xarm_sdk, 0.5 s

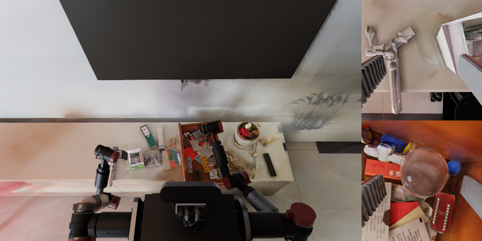R 578 -104 99, 46 -6 -89, 36 -90 24, 70. L 393 400 127, 29 0 -96, 0 -100 0, 70. Camera -102 19 1236, 57 1 -82, 0 -100 -1
right.set_servo_cartesian([577.6, -104.4, 98.7, 164.7, -23.0, 27.9])
right.set_gripper_position(850)
left.set_servo_cartesian([392.8, 400.5, 127.3, -179.8, -17.1, -0.2])
left.set_gripper_position(850)

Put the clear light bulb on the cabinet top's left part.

right.set_servo_cartesian([591.2, -107.4, 75.2, 164.9, -23.1, 27.6])
left.set_servo_cartesian([392.8, 400.6, 127.3, -179.7, -17.1, -0.2])
